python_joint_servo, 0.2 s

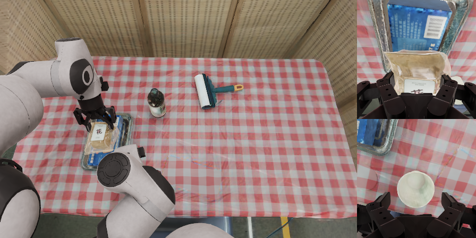R joints 32 1 18 -146 -1 147 -11, 286 101 113, 0 -1 -100, 30 -95 1, 85. L joints 0 22 5 -113 -4 105 -43, 467 275 113, -51 -7 -85, 9 -100 3, 68. Camera 235 -27 863, 36 2 -93, 5 -100 0
right.servo_j([0.564, 0.021, 0.321, -2.552, -0.019, 2.571, -0.184])
right.gripper.move(0.085)
left.servo_j([-0.007, 0.391, 0.084, -1.978, -0.067, 1.824, -0.756])
left.gripper.move(0.068)

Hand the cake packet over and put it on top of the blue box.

right.servo_j([0.564, 0.031, 0.319, -2.547, -0.025, 2.577, -0.178])
left.servo_j([-0.018, 0.391, 0.085, -1.976, -0.028, 1.839, -0.756])
